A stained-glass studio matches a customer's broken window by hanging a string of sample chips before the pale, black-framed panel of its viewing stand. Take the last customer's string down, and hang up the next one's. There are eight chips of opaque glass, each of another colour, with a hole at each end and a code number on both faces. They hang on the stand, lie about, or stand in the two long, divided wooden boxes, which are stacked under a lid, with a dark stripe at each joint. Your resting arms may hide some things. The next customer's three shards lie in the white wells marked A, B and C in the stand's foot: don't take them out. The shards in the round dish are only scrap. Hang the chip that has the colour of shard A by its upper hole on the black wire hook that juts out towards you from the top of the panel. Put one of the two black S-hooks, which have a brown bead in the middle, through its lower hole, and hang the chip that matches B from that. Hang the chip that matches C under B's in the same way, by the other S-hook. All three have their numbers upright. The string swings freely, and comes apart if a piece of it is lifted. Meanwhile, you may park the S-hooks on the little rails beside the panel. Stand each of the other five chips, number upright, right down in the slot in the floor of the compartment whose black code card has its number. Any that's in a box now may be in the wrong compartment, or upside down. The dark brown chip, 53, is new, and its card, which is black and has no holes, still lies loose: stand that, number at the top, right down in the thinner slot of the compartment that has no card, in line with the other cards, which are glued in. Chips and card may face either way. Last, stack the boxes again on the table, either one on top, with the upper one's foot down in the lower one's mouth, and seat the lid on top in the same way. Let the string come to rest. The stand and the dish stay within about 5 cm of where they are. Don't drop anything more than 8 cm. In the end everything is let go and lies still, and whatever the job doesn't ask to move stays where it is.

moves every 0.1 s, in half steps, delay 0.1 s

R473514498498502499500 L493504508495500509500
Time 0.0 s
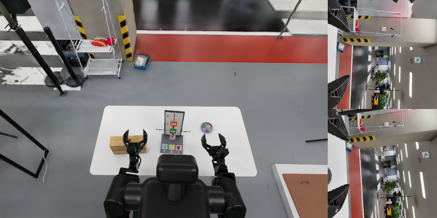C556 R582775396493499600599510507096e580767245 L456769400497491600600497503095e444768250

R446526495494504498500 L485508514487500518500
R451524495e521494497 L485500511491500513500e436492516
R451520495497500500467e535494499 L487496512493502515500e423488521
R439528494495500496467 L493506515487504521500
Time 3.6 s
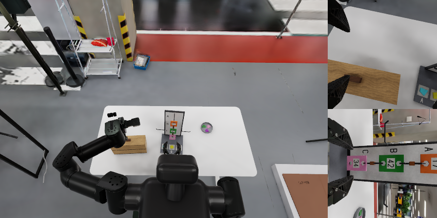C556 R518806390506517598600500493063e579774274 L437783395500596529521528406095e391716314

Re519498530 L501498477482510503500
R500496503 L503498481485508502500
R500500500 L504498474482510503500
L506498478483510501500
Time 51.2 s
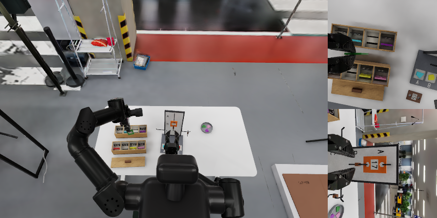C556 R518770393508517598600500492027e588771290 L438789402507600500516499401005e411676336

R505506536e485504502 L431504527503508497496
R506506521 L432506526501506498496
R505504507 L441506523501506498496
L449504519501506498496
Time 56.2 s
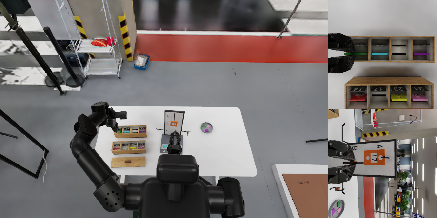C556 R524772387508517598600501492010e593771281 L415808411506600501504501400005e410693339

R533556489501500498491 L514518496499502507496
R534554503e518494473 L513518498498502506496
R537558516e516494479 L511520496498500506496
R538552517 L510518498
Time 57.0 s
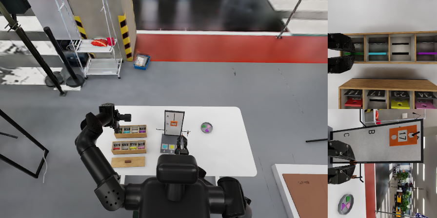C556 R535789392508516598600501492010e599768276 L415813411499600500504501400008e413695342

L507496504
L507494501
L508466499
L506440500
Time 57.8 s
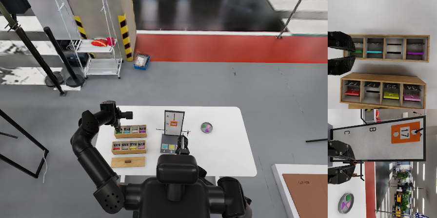C556 R535789392508516598600501492010e599768276 L422802408499600501508501400010e412686340

L561474479498492499508
L576468474500492497506
L552478487
L550478485501498498500
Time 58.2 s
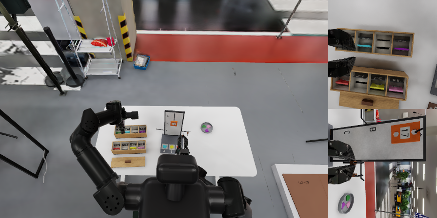C556 R535789392508516598600501492010e599768276 L431798404500600500513500401017e413681339

L559476477500494500500
L578468475500494497500
L549478487
L549478487501498498500
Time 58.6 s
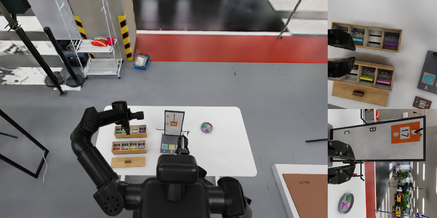C556 R535789392508516598600501492010e599768276 L441793399499600500520500402017e416677340

L559476477500494500500
L576468474500494497500
L549478487
L549478487501496498500
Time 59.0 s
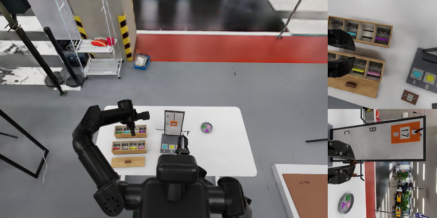C556 R535789392508516598600501492010e599768276 L451789395499600500525500403017e419674341

L559476477500492500500
L576468474500494497500
L549478487
L549478487501498498500
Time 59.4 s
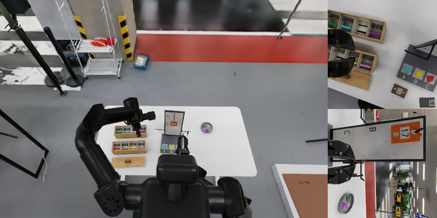C556 R535789392508516598600501492010e599768276 L460785391500600500529500404017e422672342

L555478479500494500500
L562474480501496498500
L549480484501496498500
L540484487500496497500
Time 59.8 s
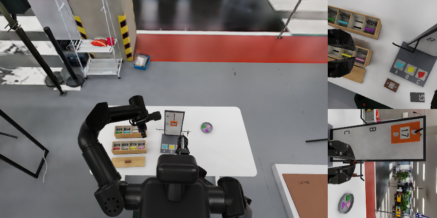C556 R535789392508516598600501492010e599768276 L470781386499600500534500406017e427670343

L535486491
L529488494501498498500
L524490494
L522490496
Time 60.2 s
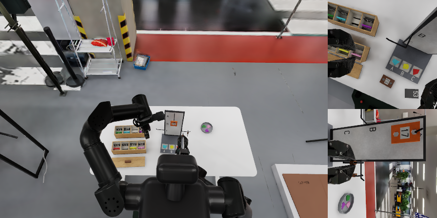C556 R535789392508516598600501492010e599768276 L474780385499600500536500407017e429669344

L520490496500498497500
L520492496
L520492496
L518492497500500500500
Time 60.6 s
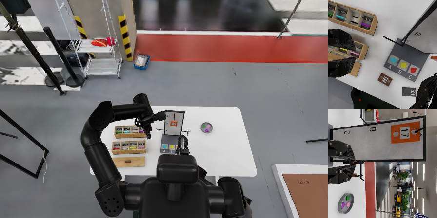C556 R535789392508516598600501492010e599768276 L476779384500600500537500407017e430669344

L513494501
L510496501
L507498498
L507498498
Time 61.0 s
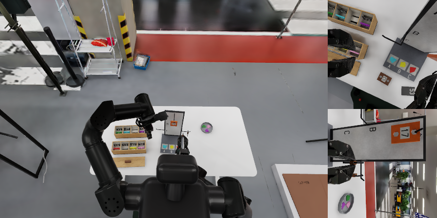C556 R535789392508516598600501492010e599768276 L477778384499600500538500407017e431668344

L508498499
L507498501
L506498500
hold
hold
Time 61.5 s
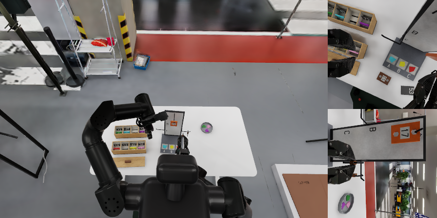C556 R535789392508516598600501492010e599768277 L478778384500600500537500407017e431668344

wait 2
R501500514
R500500527501502498491
R503504530
R500512524
R503514521
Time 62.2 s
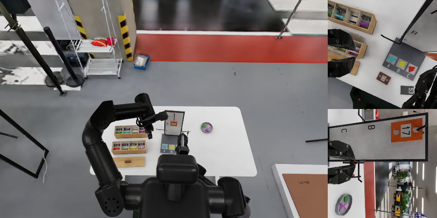C556 R536790397509515598600500491010e597769279 L478778384500600500537500407017e431668344

R501514520
R502514515
R501516508
R500510503499500502514
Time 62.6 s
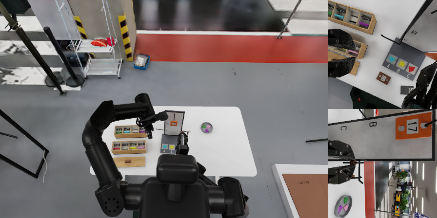C556 R536793400509515598600500491010e596769280 L478778384500600500537500407017e431668344

R499504502500500500511
R497500500500500500509
R498500499
hold
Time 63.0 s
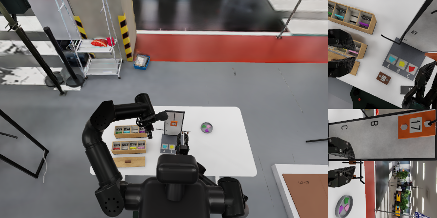C556 R536793400509515598600500491019e596770280 L478778384500600500537500407017e431668344

hold
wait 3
R497498479
R496494456
R482474450498500499540
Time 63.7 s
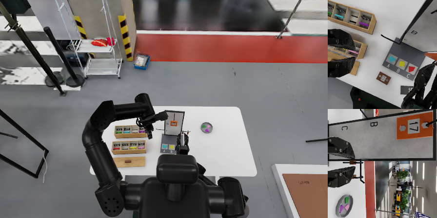C556 R536792396509515598600500491019e596769279 L478778384500600500537500407017e431668344

R473452455498500499540
R460420479500498503534
R456408493500498503516e468512506
R451394505502500501506e455516519
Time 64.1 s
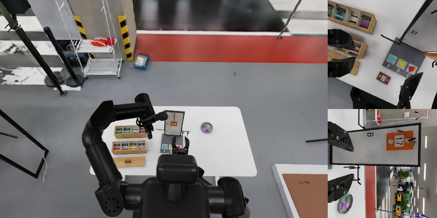C556 R528778390509517598600499492060e593770279 L478778384500600500537500407017e431668344

R454394505
R454394507
R454398505
R470430519502498504500
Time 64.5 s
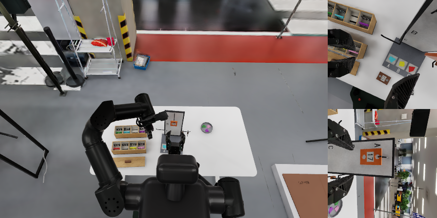C556 R520762391509518598600498491061e585772284 L478778384500600500537500407017e431668344

R483464528
R499484531
R498492517
R502496515
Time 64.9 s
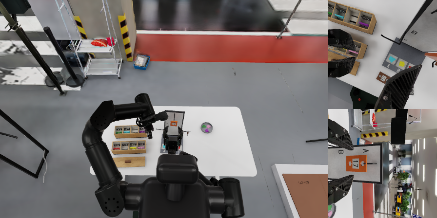C556 R518757395508517598600500492061e580773289 L478778384500600500537500407017e431668344

R502502515e507496522
R503500518e509494524
R503498518
R502500515
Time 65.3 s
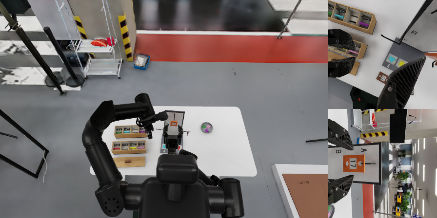C556 R518757398508518598600500492061e581772292 L478778384500600500537500407017e431668344

R504502517
R502500513
R502498507e505496515
Re505496512
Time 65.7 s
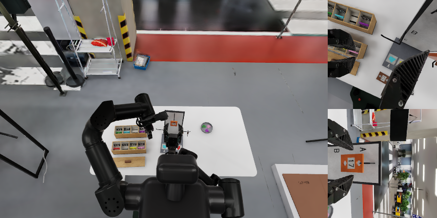C556 R518757400508518598600500492061e581772293 L478778384500600500537500407017e431668344

hold
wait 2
R502500501
R503500503
R503500503500500500460
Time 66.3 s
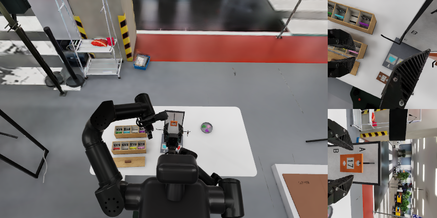C556 R519757400508517598600500492061e582771294 L478778384500600500537500407017e431668344

R502500501500500500460
R502500501500500500460
R502500501500500500460
R502500501500500500460
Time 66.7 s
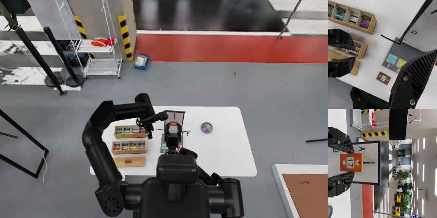C556 R519757400508517598600500492044e582771294 L478778384500600500537500407017e431668344

R502500501500500500460
R500500500
hold
R500496497
R500492494
R499488492
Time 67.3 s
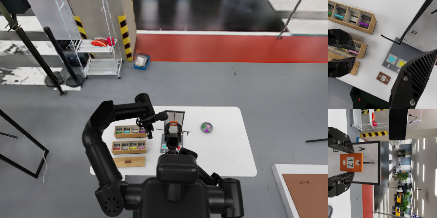C556 R519757400508517598600500492044e582771294 L478778384500600500537500407017e431668344

R499486489
R498486487
R496486486
R496490483
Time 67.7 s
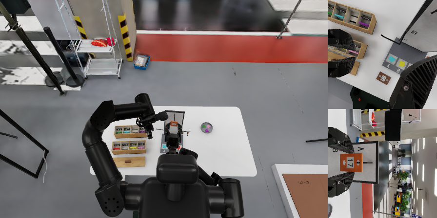C556 R519754398508517598600500492044e582772293 L478778384500600500537500407017e431668344

R496490480
R491512468500496500490
R486532458500492500490
R479558476498486499490
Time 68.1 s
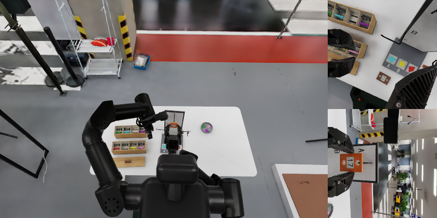C556 R518756393506517598600500494044e584771291 L478778384500600500537500407017e431668344

R476570500498484499490
R481576513497484497490
R486554507498490499490
R476546500498490499490
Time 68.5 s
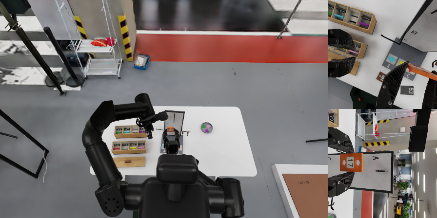C556 R514768394496517598600500504044e589771289 L478778384500600500537500407017e431668344

R454550495498486499490
R450558494498484499490
R464536495500488500490
R460530491500488500490
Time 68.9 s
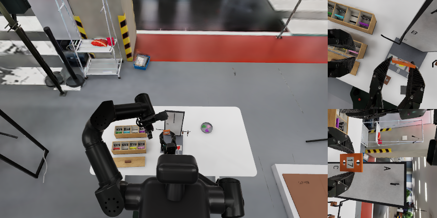C556 R505777393486518597599500514044e589771288 L478778384500600500537500407017e431668344

R444530488501486498490
R432538483500484500490
R452524488500490500490
R455524487500490500490
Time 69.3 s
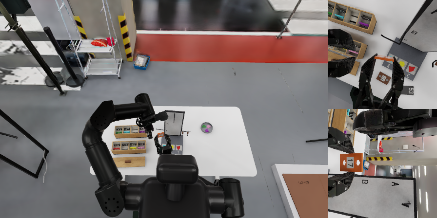C556 R495783391478518596597500523044e586771289 L478778384500600500537500407017e431668344

R445526487500488500490
R444530485500486500490
R451524489500488500490
R463520491501492498490
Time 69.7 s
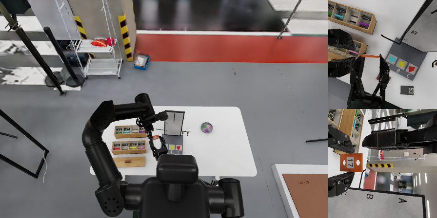C556 R485789389469518593595500531044e583772291 L478778384500600500537500407017e431668344

R468514491501494498490
R473512492500494500490e496498517
R478508494e499496520
R483504498503496500490
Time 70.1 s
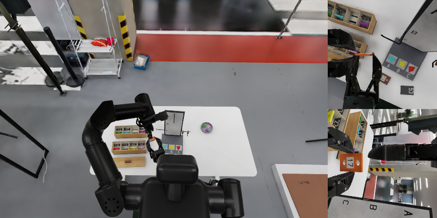C556 R480791388466518592594500534044e581772292 L478778384500600500537500407017e431668344

R483506496500494500490
R483506496
R484506494
R484506494500496500490
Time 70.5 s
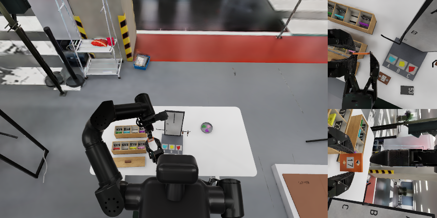C556 R478793388464518592593500536044e581772294 L478778384500600500537500407017e431668344

R490502496e501498511
R496498499
hold
hold
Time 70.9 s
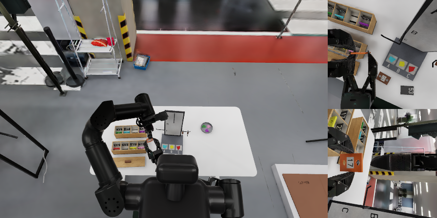C556 R477793387463518591593500538044e580771295 L478778384500600500537500407017e431669344

hold
L500516500503498500500
L499532502506498502500
L497542497503498503500
L498544496503498503500
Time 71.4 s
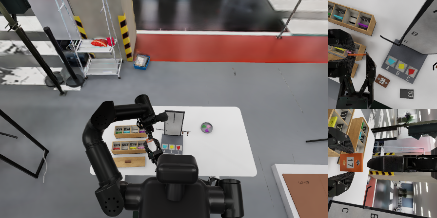C556 R476793387463518591593500538044e580771295 L478783385499600504538504408017e431671345

L498528496502498501483
L498512493499500502483
L498502499499500502489
hold
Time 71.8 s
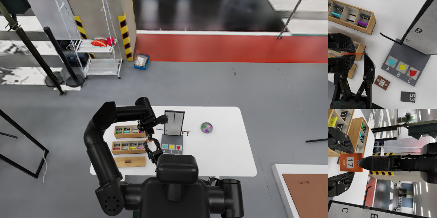C556 R476793387463518591593500538044e580771295 L478786384498600504539504408005e432672346

hold
hold
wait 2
R500500500502500501517
R500500500502500501517
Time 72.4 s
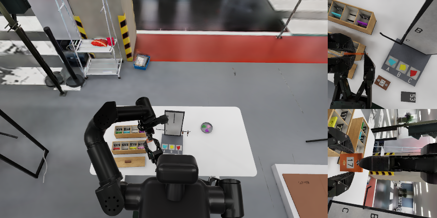C556 R476793387463518591593500538044e580771295 L478786384498600504539504408005e432672346

R500500500500500500516e503498508
R501504498498500499508e503498508
hold
hold
